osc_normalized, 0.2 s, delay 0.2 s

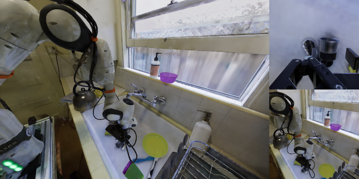R 410 -105 -126, -21 7 -98, -29 95 13, 57. Camera 239 -460 499, 58 67 -46, 76 -65 1

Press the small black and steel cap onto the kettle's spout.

[0.000, 0.002, -0.031, 0.006, 0.000, -0.001, -0.30]
